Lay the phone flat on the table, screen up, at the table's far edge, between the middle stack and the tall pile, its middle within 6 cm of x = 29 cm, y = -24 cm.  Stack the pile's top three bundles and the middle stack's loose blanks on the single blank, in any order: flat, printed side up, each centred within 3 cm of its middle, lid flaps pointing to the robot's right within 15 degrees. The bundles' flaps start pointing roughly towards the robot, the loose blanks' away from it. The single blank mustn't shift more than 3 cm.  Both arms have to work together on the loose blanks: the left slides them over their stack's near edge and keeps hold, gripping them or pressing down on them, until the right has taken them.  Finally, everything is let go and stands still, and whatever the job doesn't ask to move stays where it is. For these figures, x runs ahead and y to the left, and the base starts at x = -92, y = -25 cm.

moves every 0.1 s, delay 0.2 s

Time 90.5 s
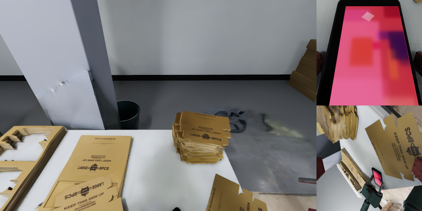C536 R614625303438561549524574437086e634634225 L509669291557570543561500421080e437630194 E500536

L500500500500500500487
L500500500500500500487
L499483505500499500490
L498467510500498500490
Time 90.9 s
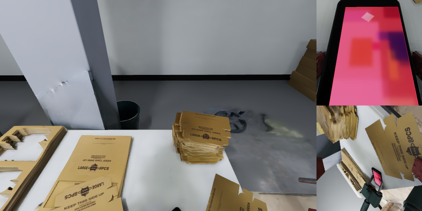C536 R614625303438561549524574437086e634634225 L509669291557570543561500420080e439629195 E500536

L497466521500495500490
L496469532500493500490e532488517
L495470535500492499490e532487520
L495470535500492499490
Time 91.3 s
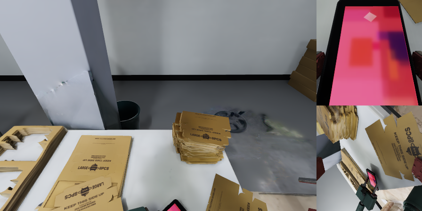C536 R614625303438561549524574437086e634634225 L507657299553572545565499424080e446627199 E500536

L495470535501493500490
Re500500501 L498481520501496500490e507501520
L498482520501496500490
L498487516501497500490
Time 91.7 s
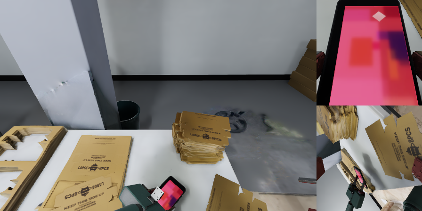C536 R614625303438561549524574437086e634634225 L506647311549571551572499431080e456623208 E500536

L500493506
hold
hold
hold
